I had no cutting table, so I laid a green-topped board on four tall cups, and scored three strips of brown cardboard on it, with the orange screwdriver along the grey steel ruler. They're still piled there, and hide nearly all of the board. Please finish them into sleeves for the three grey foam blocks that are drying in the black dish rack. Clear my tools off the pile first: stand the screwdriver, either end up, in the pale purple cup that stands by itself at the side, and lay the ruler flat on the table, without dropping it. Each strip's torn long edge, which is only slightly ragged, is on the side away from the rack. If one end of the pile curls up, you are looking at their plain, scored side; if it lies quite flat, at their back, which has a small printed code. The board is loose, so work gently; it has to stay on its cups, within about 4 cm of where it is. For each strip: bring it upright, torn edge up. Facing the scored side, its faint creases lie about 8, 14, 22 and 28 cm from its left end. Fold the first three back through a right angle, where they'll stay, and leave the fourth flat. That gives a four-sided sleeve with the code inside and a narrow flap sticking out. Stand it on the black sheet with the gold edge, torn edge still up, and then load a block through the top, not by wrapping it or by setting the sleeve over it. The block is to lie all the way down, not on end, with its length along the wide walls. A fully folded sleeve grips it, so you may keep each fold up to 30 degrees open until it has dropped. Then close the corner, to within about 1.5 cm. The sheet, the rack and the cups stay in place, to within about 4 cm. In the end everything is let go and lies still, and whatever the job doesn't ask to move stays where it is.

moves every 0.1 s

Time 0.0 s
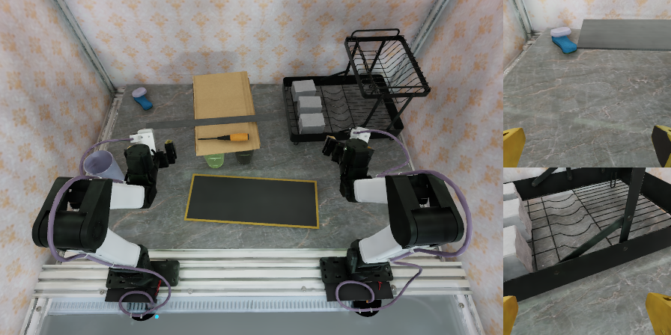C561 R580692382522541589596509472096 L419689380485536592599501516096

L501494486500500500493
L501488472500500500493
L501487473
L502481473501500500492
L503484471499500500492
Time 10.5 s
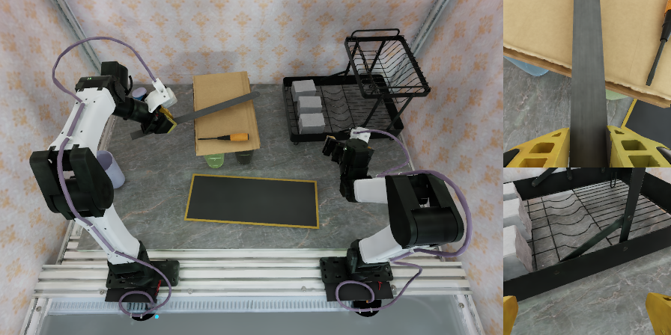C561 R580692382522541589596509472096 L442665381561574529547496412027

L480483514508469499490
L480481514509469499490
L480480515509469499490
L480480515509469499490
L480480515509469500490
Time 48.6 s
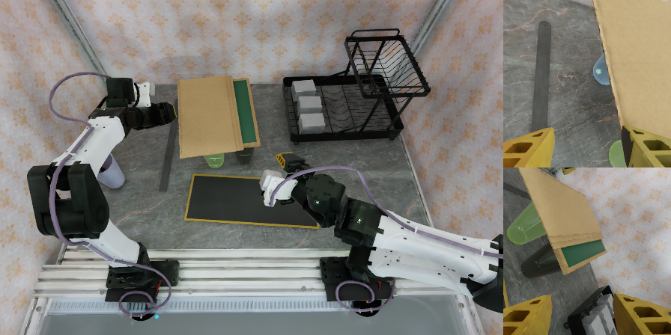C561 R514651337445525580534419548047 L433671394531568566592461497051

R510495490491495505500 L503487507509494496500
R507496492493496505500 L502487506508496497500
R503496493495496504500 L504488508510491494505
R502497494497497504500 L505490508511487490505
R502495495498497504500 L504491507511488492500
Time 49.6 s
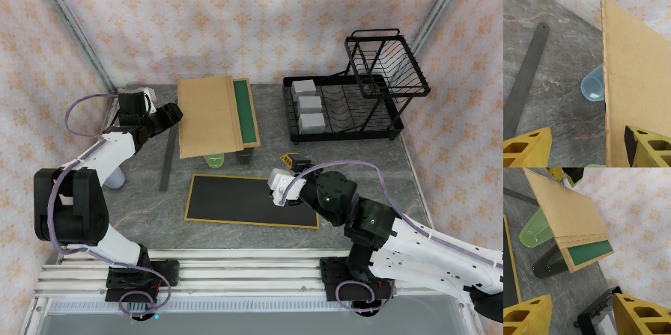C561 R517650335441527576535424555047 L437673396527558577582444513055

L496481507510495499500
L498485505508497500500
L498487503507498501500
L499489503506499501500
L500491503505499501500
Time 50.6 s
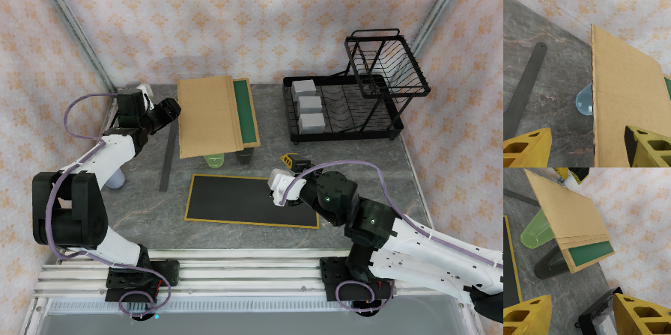C561 R516650335441528576535424555047 L436668398524551583581443511055

L505505500502500484500
L506506500503500478500
L509504502504501474500
L508500505505501472500
L508500506505502471500
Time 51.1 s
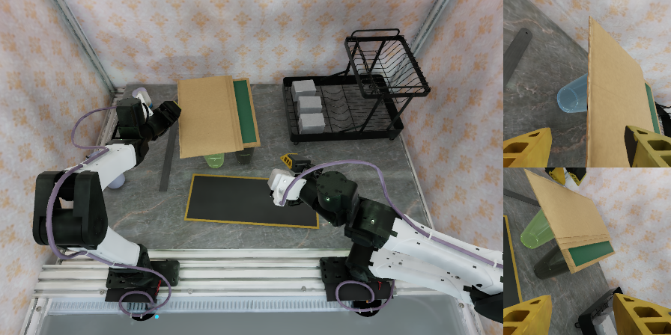C561 R516650335441528576535424555047 L439670397533540585564424511055

L509505506504502471500
L509510506503502471500
L509510505503502471500
L508507505504502471500
L507505505505502471500
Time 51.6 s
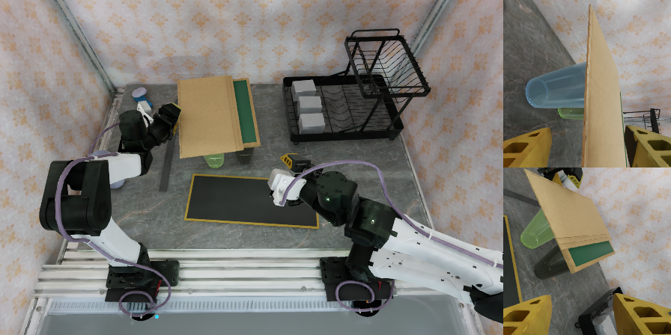C561 R516650335441528576535424555047 L442673397543523587535406508055

L506504505505502471500
L506504504505502471500
L505502503505502471500
L504500502504502479500
L503498501503502487500
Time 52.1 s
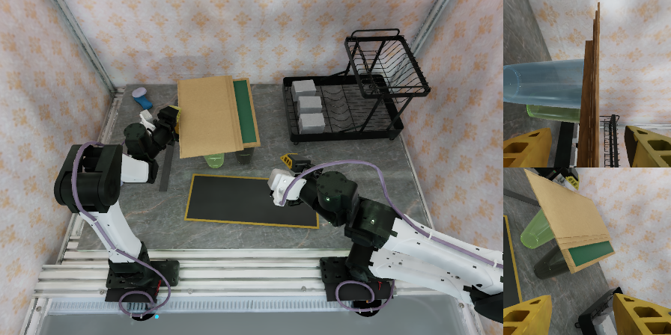C561 R516650335441528576535424555047 L443675399546505589504400504055

L502498500503502494500
L501504500501502497500
L501510500498502499500
L501514500497502499500
L501515501496502500500
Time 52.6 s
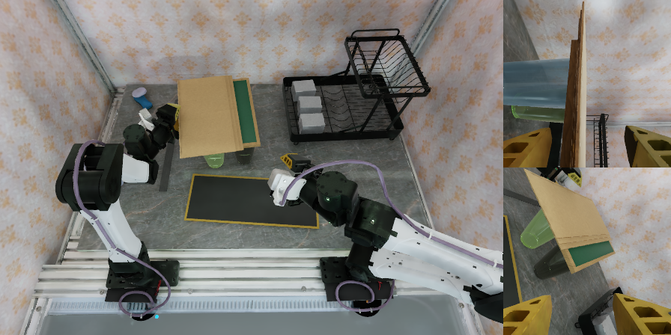C561 R516650335441528576535424555047 L444673399547500588500400501055

L501511500497502500500
L501505500
hold
hold
hold
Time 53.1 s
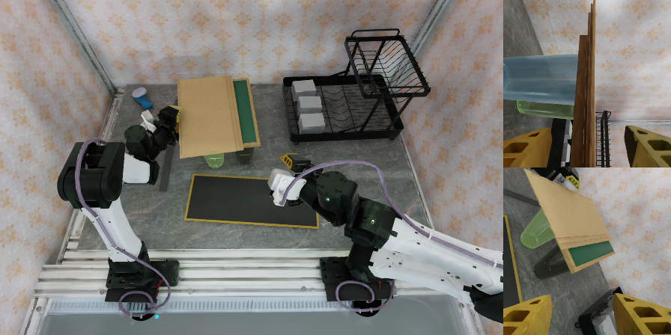C561 R516650335441528576535424555047 L444675399549502587499400502055

hold
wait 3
L496499502500499500468
L493498503500499500468
L491497503500499500483
L492497503
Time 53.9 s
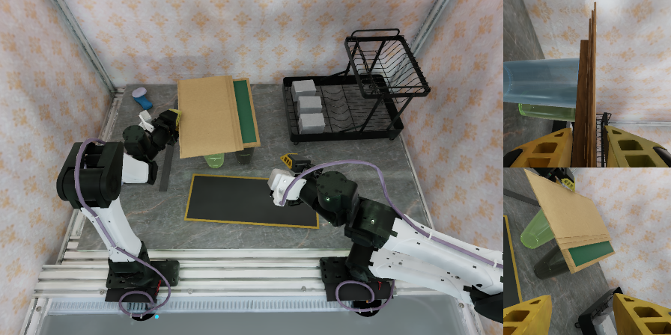C561 R516650335441528576535424555047 L442675399548502588499400502024

L496497503
L499497503
L500496503
L499496503
L499496503
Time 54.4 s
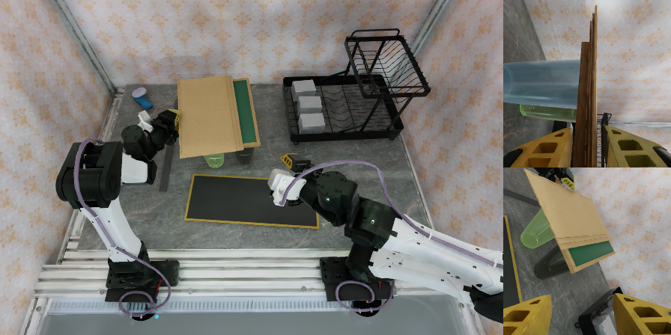C561 R516650335441528576535424555047 L442675399548502588499400503024

L499496503
L500496502
L500497501
L500498500
L500498500
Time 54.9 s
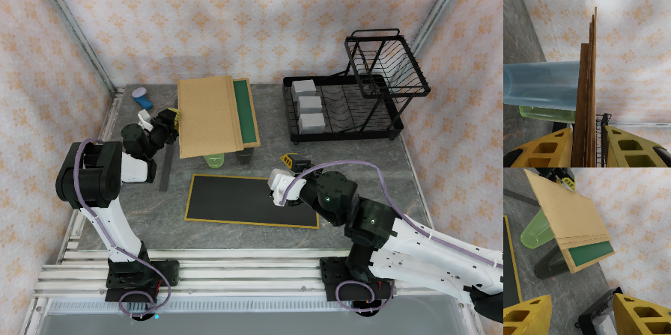C561 R516650335441528576535424555047 L442675400548502588499400503024

L500497500
L500497500
L500497500
L500498500
L500498500
L500498500
L500498500
L500498500
L500498500
L500498500
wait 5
L500498499500500500476
L500498500500500500476
L500498500500500500493
hold
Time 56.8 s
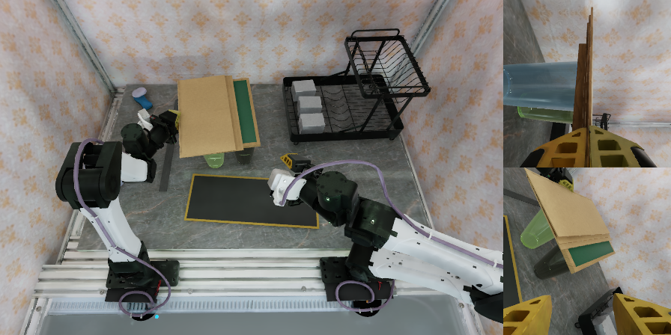C561 R516650335441528576535424555047 L442674400548502588499400502002

hold
hold
hold
hold
hold
hold
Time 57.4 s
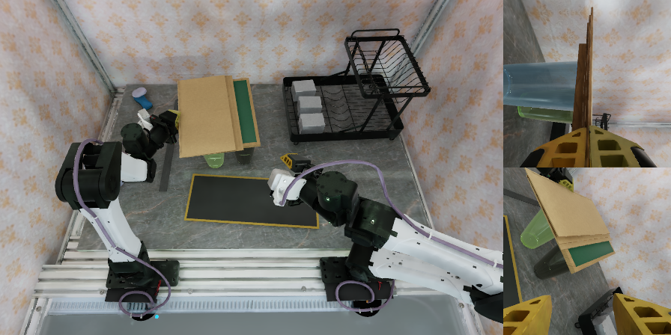C561 R516650335441528576535424555047 L442674400548502588499400503002

R502499503497499501500 L494491499
R505497505495498503500 L488481498
R507496507493497504500 L491471497500504507498
R507494505491495505500 L498464497500508514498
R505492502490494506500 L506464497499513520498
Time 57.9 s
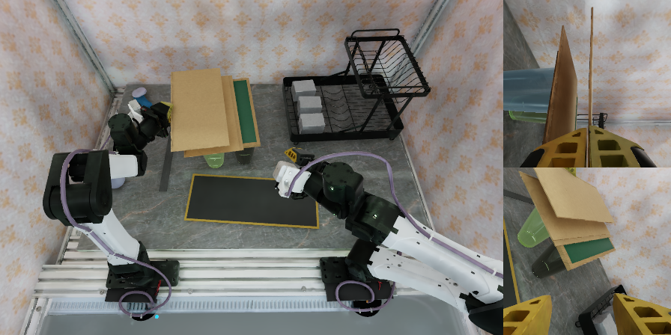C561 R519649339440529574538428558047 L438662400550503587506400500002

R504493500489493506500 L509471495497515523498
R504495498488492506500 L509483493495515525498
R504497498488492505500 L510492491493515525498
R504498498487492505500 L512496488493515526498
R503498498487491505500 L513495486495515526498
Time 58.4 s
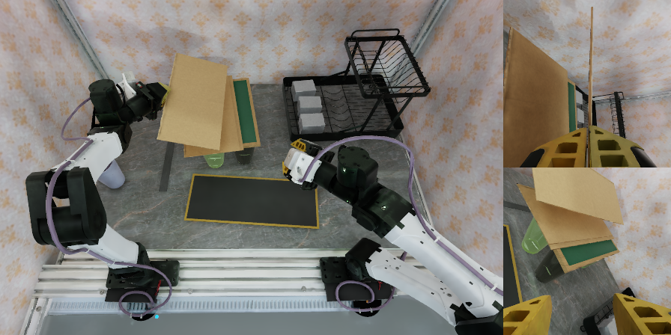C561 R523646342434529569540436565047 L441646399560518578534406496002

R503498498486492506500 L513494485496515526498
R502499498486491505500 L514492484497515526498
R501501497485491505500 L516493482499516526498
R502501498485491505500 L519495479500516525498
R502500497486492506500 L522497477501517525498
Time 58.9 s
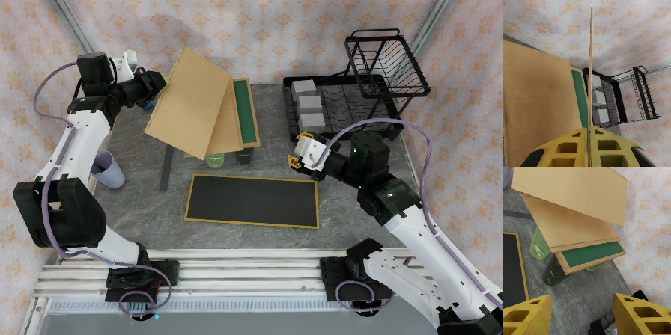C561 R526643345428531562540446574047 L444636395564535569559421486002

R503500497486492506500 L522497477501516525498
R503499496485492506500 L520495479503515526498
R503498497485492506500 L519496480504514526498
R503498497485492506500 L519501479504514526498
R503499496485492506500 L519505479505514525498
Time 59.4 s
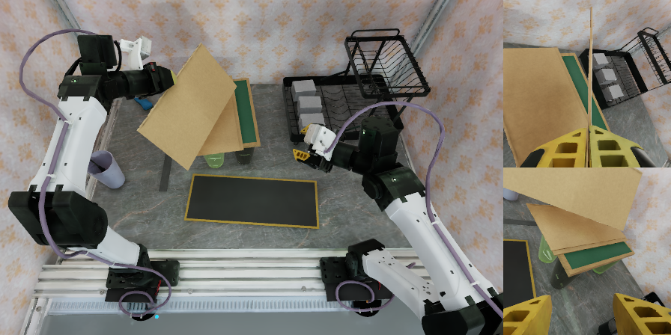C561 R529642348423532555539456581047 L452628387564547561574442466002

R504500496485492506500 L520506479506513525498
R504500496485492506500 L520504479507513525498
R504498496485491507500 L521500477509513525498
R503498496485491507500 L521496475512513524498
R504499496485491506500 L521498473513513523498
